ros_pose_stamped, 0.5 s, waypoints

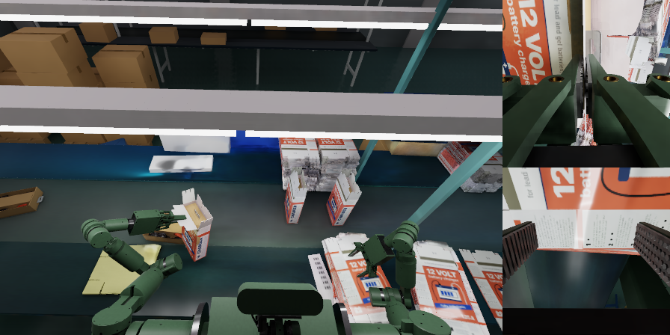R 330 -426 228, -2 25 -97, -99 -13 -1, 84. L 462 357 392, 47 -66 -59, 34 -48 81, 2. Camera -75 57 1292, 69 0 -72, 1 -100 1
right_pose: {position: {x: 0.3296, y: -0.4258, z: 0.2279}, orientation: {x: -0.748, y: 0.652, z: 0.091, w: 0.086}}
right_gripper: {position: 0.0841}
left_pose: {position: {x: 0.4625, y: 0.3571, z: 0.3917}, orientation: {x: 0.848, y: 0.270, z: 0.140, w: 0.434}}
left_gripper: {position: 0.0018}

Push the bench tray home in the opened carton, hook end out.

right_pose: {position: {x: 0.3062, y: -0.5542, z: 0.2201}, orientation: {x: -0.758, y: 0.649, z: 0.039, w: 0.038}}
right_gripper: {position: 0.0847}
left_pose: {position: {x: 0.5472, y: 0.2593, z: 0.3917}, orientation: {x: 0.830, y: 0.317, z: 0.164, w: 0.428}}
left_gripper: {position: 0.0000}
